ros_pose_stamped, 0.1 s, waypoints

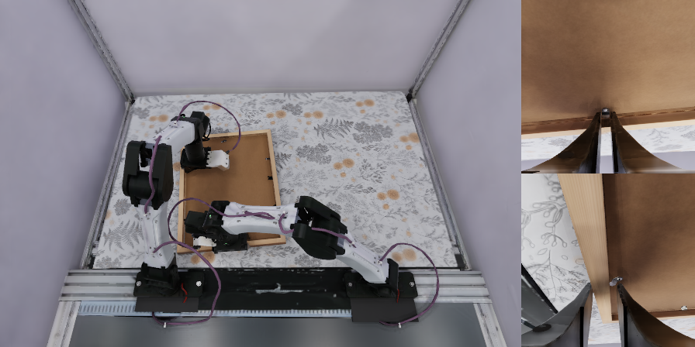R 122 88 21, 6 -8 -100, 100 6 6, 24. L 385 291 21, -2 7 -100, -100 2 2, 7. Camera -158 19 959, 49 2 -87, 1 -100 -2
right_pose: {position: {x: 0.1224, y: 0.0879, z: 0.0206}, orientation: {x: 0.685, y: 0.727, z: -0.008, w: 0.049}}
right_gripper: {position: 0.0236}
left_pose: {position: {x: 0.3849, y: 0.2915, z: 0.0206}, orientation: {x: -0.699, y: 0.714, z: 0.032, w: 0.018}}
left_gripper: {position: 0.0073}

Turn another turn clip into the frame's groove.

right_pose: {position: {x: 0.1008, y: 0.1090, z: 0.0215}, orientation: {x: 0.707, y: 0.707, z: -0.004, w: 0.002}}
right_gripper: {position: 0.0000}
left_pose: {position: {x: 0.3856, y: 0.2836, z: 0.0196}, orientation: {x: -0.694, y: 0.720, z: 0.009, w: 0.005}}
left_gripper: {position: 0.0000}
